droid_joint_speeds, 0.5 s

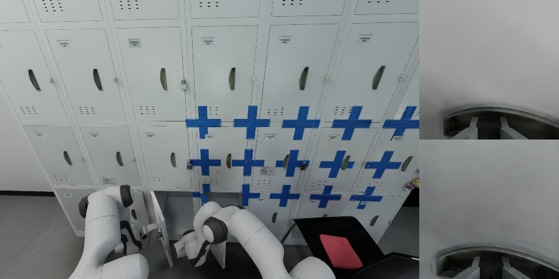R joints 39 77 10 -81 -84 94 116, 509 -21 -108, 58 -77 -27, 12 -24 96, 0. L joints 27 66 -3 -109 -95 111 133, 505 334 -115, 51 -80 -30, 12 -28 95, 0. Camera -294 -50 1015, 89 5 -45, 5 -100 -1

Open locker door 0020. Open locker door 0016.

[0.00, 0.04, 0.00, 0.09, 0.00, -0.01, -0.05, 1.00, 0.00, 0.02, 0.00, 0.07, 0.03, 0.00, -0.07, 1.00]
